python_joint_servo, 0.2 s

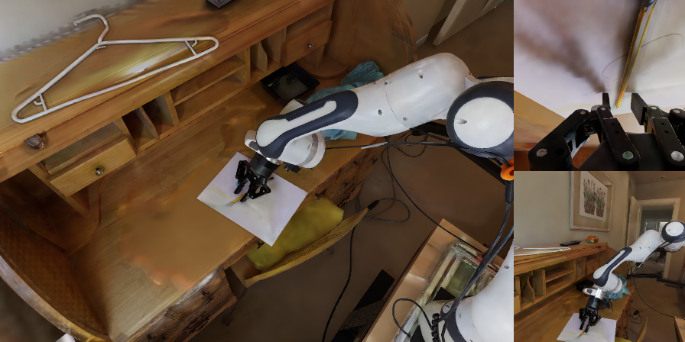R joints -38 46 37 -110 27 149 -111, 637 77 192, 14 62 -77, -97 22 0, 28. Camera 308 364 1054, 35 -38 -86, -74 -67 0
arm.servo_j([-0.658, 0.810, 0.651, -1.926, 0.476, 2.606, -1.931])
arm.gripper.move(0.028)

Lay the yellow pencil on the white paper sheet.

arm.servo_j([-0.655, 0.798, 0.647, -1.936, 0.472, 2.611, -1.928])
